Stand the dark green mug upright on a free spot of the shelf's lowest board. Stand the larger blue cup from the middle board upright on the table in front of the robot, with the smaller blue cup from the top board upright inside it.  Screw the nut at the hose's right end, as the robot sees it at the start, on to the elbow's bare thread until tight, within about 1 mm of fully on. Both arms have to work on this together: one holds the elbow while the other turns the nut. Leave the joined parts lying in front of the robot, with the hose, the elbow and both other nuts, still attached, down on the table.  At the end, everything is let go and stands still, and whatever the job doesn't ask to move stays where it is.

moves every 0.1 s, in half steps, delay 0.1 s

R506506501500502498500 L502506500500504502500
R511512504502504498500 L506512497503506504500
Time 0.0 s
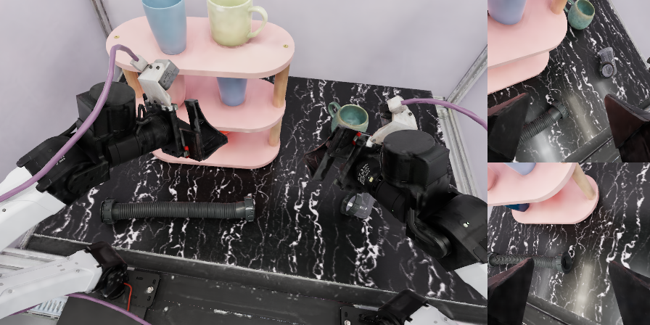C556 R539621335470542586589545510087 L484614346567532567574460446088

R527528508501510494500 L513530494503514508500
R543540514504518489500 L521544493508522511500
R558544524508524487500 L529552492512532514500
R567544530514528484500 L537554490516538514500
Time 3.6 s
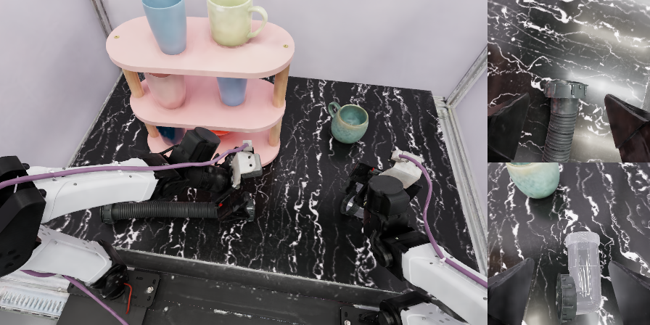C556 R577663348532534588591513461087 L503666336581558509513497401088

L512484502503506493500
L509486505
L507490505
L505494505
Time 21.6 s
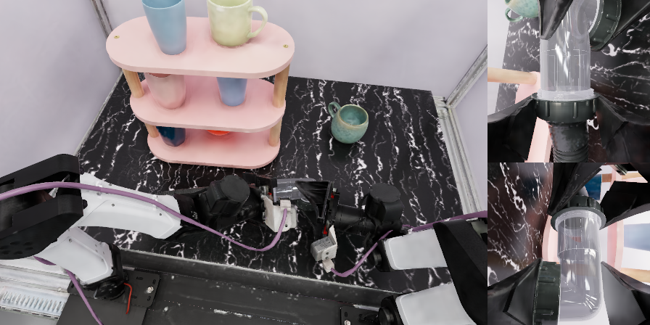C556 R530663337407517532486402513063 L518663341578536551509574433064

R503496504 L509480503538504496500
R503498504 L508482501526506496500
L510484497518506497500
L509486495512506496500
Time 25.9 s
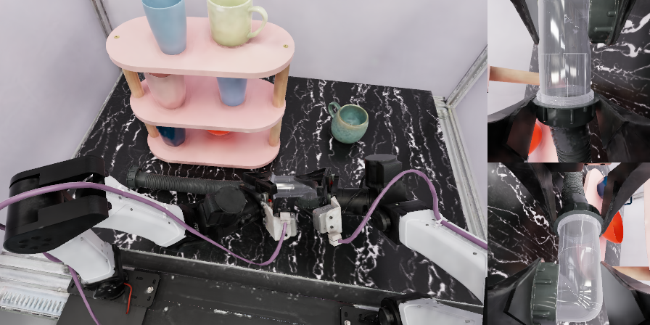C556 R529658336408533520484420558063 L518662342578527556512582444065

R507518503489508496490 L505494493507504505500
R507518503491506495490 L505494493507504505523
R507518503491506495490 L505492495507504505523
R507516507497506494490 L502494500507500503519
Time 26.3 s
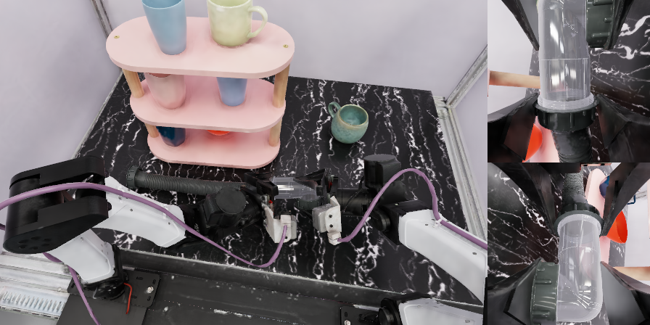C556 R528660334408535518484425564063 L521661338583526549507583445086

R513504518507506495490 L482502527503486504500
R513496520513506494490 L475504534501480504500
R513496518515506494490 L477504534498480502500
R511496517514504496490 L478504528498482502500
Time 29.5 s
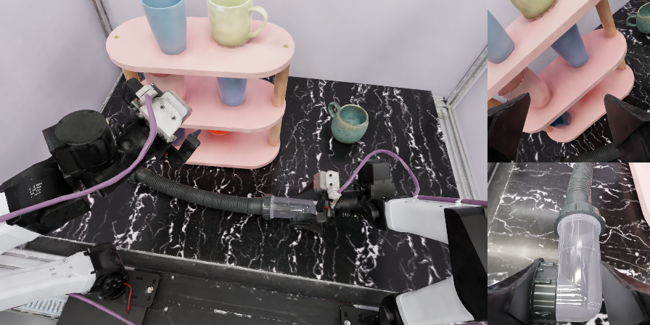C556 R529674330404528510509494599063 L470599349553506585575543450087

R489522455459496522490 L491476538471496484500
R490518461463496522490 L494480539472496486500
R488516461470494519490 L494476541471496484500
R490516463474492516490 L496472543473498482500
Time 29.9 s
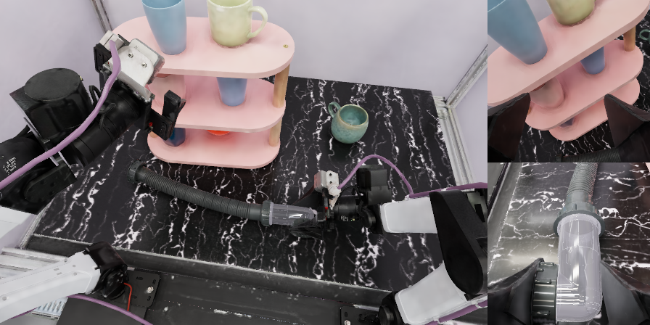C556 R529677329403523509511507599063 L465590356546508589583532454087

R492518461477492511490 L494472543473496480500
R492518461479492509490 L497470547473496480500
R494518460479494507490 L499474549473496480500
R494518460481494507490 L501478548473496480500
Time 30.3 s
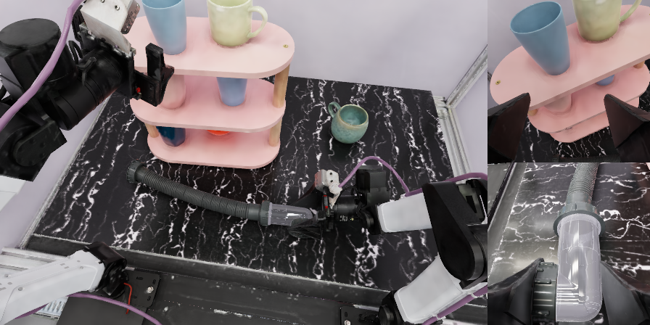C556 R528677329402521508510509599063 L460579363539509592590519460087

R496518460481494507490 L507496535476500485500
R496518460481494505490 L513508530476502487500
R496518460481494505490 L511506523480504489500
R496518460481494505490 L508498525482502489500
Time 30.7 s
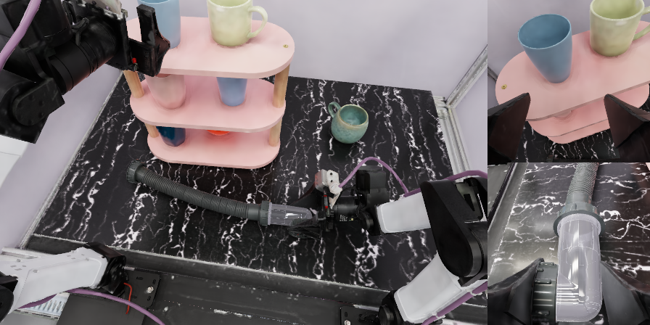C556 R528677329402520508510509599063 L458575369535513593592510463087

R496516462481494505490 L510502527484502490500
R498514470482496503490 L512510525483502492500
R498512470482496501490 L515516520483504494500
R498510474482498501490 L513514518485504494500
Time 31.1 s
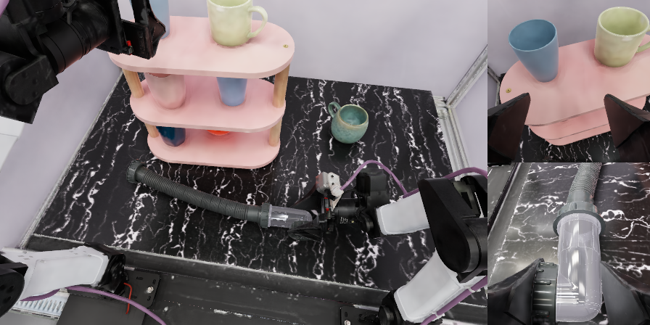C556 R528678328402518507509511599063 L457571372533514593594505466087

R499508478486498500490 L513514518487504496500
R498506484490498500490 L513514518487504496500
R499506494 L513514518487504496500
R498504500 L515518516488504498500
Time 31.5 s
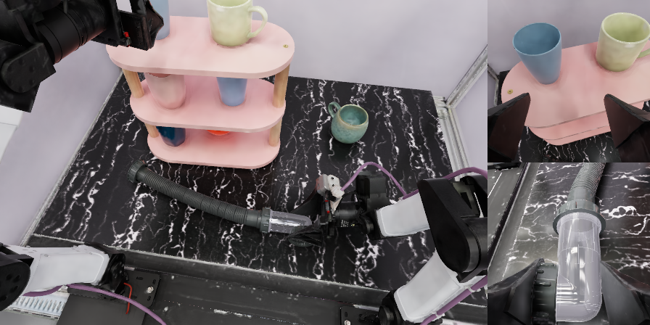C556 R528678325402517505508517598063 L456569374532515594594502467087

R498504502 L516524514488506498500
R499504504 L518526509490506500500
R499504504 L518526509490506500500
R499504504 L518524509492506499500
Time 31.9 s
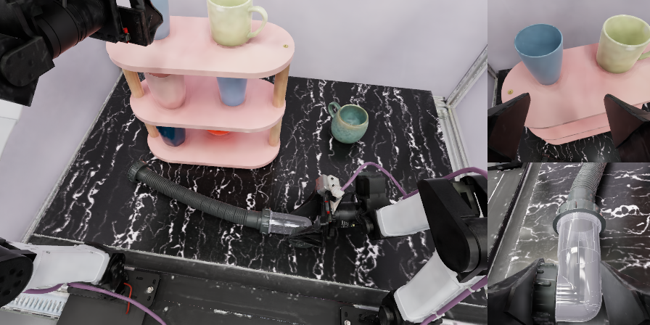C556 R528678324402517504507518598063 L456569374532516593595501468087

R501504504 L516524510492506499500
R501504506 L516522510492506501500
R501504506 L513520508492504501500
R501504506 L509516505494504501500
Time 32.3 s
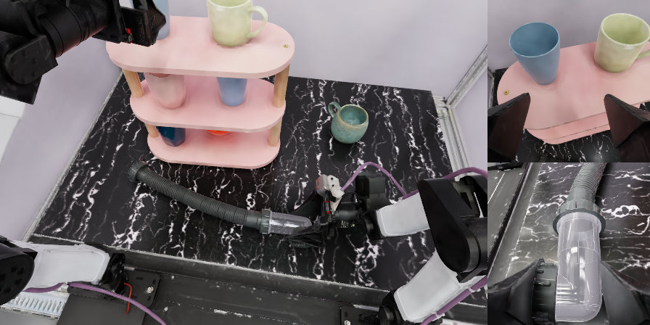C556 R528678324402517504507518598063 L457571376534518592594500466087

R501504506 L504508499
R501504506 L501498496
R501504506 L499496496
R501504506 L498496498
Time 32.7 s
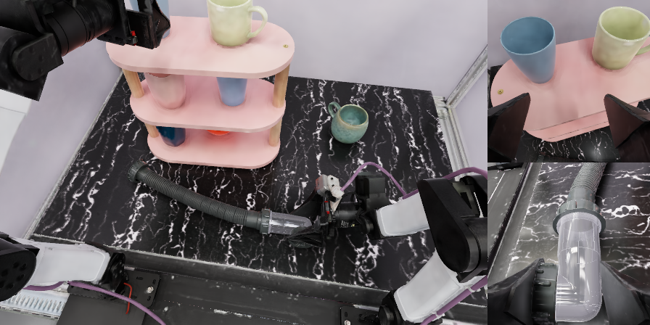C556 R528678324402517504507518598063 L458572376535520592593499464087

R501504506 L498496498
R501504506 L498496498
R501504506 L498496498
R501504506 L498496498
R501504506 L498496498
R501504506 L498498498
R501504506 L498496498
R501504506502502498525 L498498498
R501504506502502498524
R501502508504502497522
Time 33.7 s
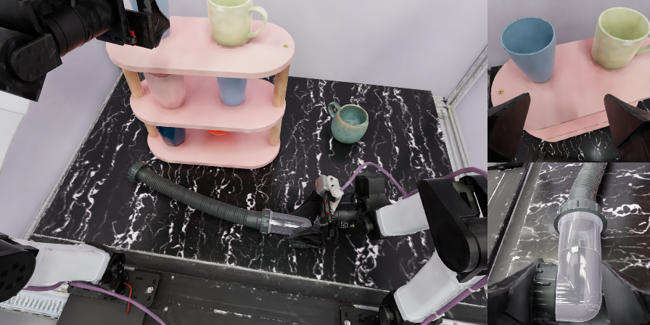C556 R528681322402519502507525597085 L458572375535519592593499464087

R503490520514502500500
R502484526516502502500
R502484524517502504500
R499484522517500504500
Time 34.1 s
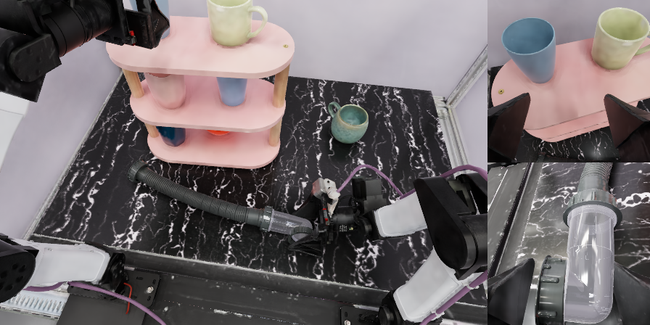C556 R528681322402520503507523597086 L458572375535519592593499464087

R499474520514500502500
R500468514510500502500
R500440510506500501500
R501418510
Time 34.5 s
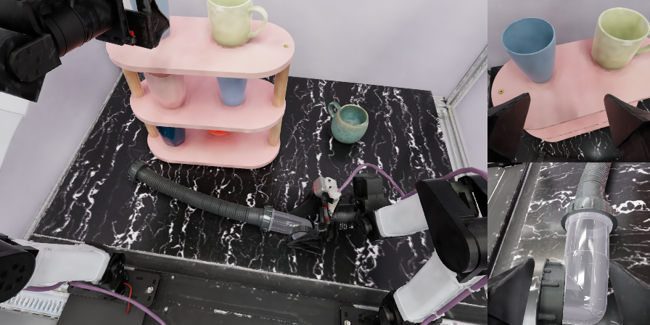C556 R528678323402519504507519598086 L458572375535519592593499464087

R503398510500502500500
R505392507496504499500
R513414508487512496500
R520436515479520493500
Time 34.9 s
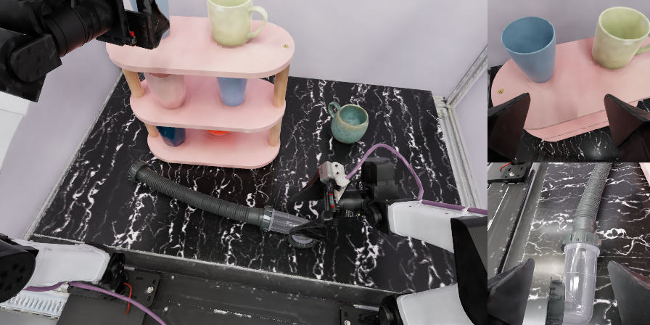C556 R528660326402518507509510599086 L458572375535520592593499465087

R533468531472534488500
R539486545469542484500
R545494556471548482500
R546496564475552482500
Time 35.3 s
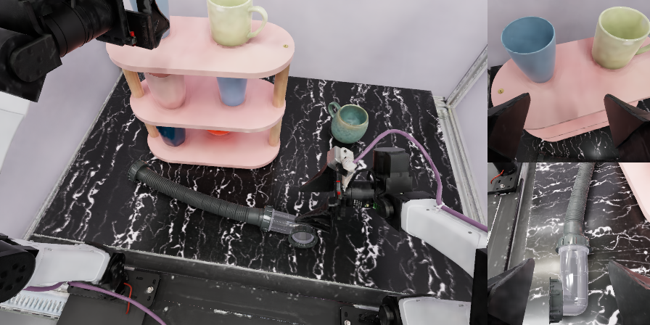C556 R533658332406526521527519594086 L458572375535520592593499465087

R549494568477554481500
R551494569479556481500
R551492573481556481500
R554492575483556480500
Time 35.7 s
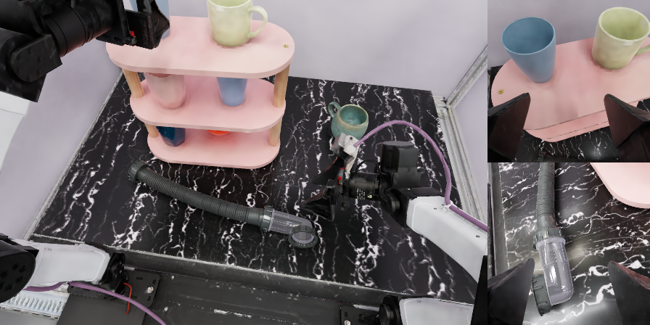C556 R538658341416537539550523584086 L458572375535519592593499465087

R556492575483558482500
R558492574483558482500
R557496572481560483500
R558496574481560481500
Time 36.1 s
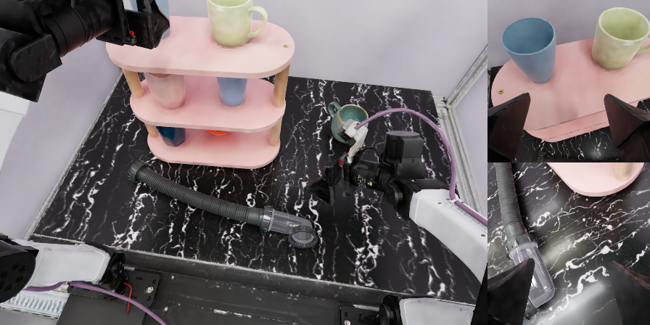C556 R544657349429546554568522570086 L458572375535519592593499465087

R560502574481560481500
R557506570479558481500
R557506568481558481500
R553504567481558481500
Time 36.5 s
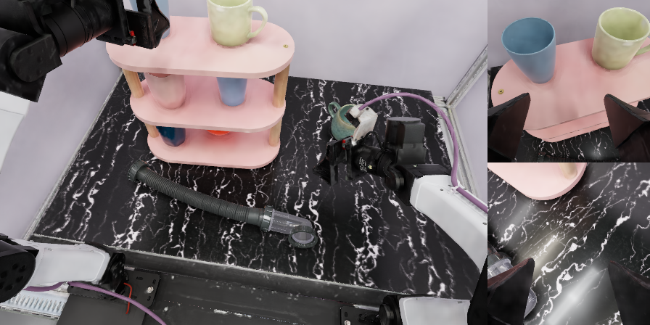C556 R552657359450556566585519548086 L458572375535519592594499465087

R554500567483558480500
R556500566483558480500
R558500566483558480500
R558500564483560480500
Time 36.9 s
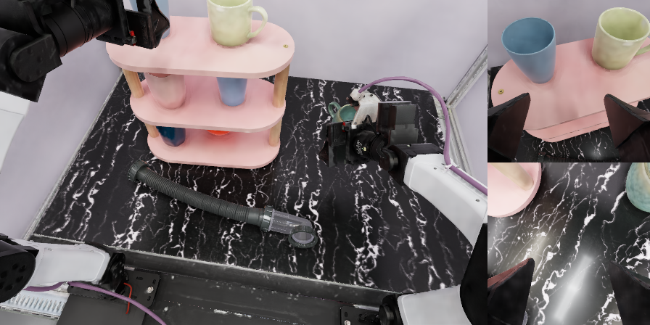C556 R559657370475566571597513522086 L458572375535519592594499465087

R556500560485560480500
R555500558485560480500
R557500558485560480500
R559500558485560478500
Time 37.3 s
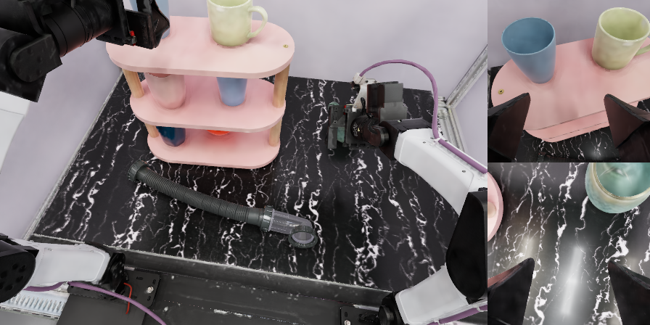C556 R565657378495572569600505501086 L458572375535519592594499465087

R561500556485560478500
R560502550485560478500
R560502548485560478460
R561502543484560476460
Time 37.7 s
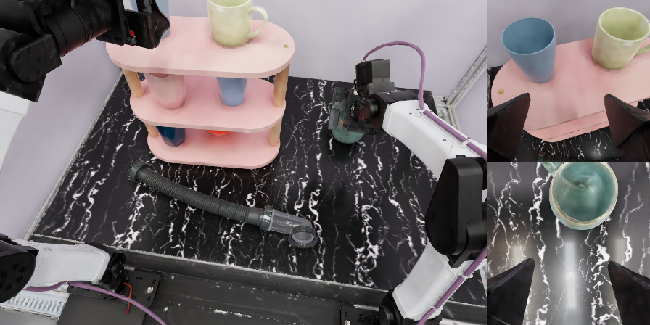C556 R572657388518576563597496477077 L458572375535519592594499465087

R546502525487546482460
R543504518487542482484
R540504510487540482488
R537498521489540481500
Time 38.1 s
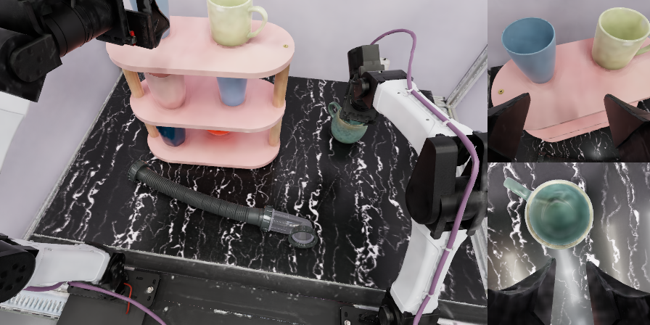C556 R578657395536577553590487458033 L458572375535519592594499465087

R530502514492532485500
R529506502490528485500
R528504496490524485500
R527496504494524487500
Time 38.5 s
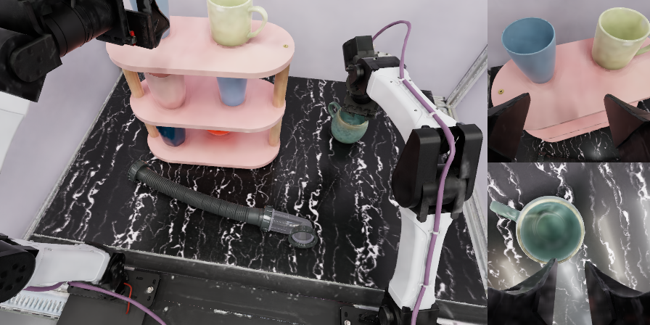C556 R580657398543578546585483451033 L458572375535519592594499465087

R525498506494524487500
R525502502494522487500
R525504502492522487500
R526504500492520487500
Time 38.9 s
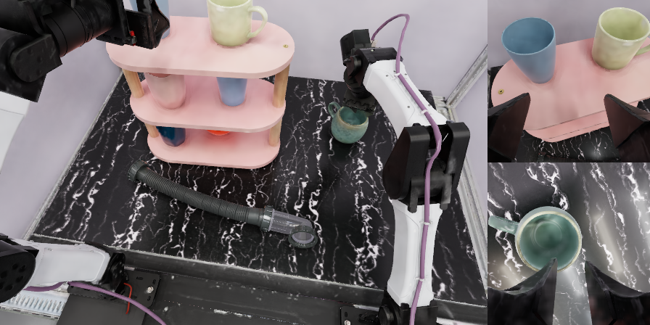C556 R581657400547577542581480445033 L458572375535519592594499465087

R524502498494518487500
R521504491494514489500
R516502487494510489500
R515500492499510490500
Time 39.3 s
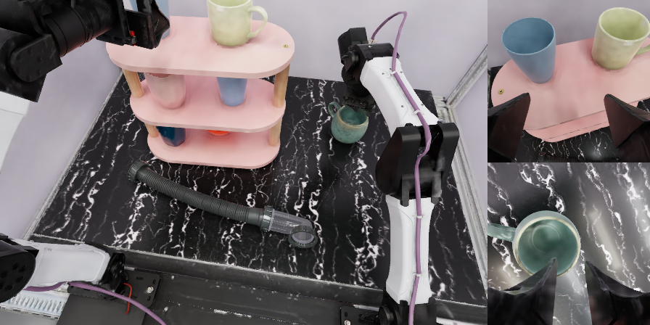C556 R582657401550577539579478443033 L458572375535519592594499465087

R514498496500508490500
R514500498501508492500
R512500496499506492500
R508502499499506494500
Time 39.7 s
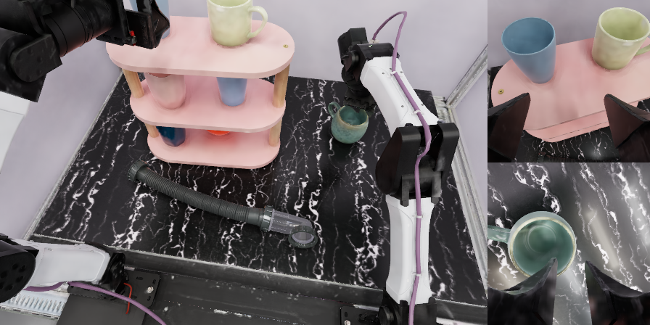C556 R583657400553576538577476441033 L458572375535519592594499465087

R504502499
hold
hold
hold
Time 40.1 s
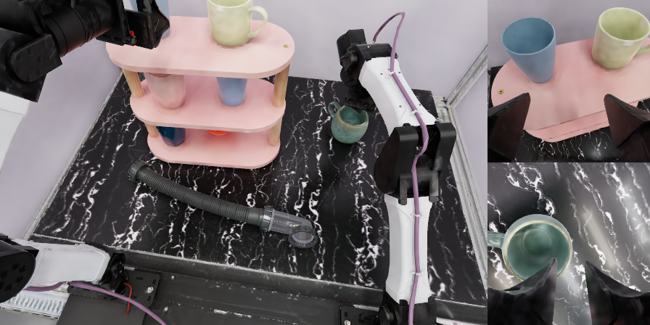C556 R584657400555575536575474439033 L458572375535519592594499465087

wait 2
R500500502
R500504502
R503512506
R505520507
R510534511
R512548510
R517560508
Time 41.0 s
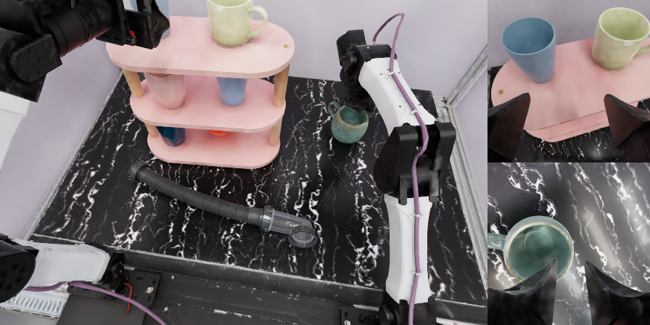C556 R584660401555575536575474439033 L458572375535519592594499465087

R522564509
R528558510
R528552514
R524540513505496503500
